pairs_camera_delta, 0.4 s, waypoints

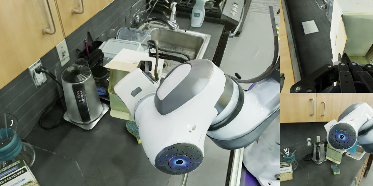R -3 -50 632, -16 -43 89, -11 90 42, 3. Camera 801, 0 -72 -69

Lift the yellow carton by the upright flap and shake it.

position x=+64 y=-146 z=+117 rotation rx=+11.9 ry=+5.3 rz=-1.7 grip=-3
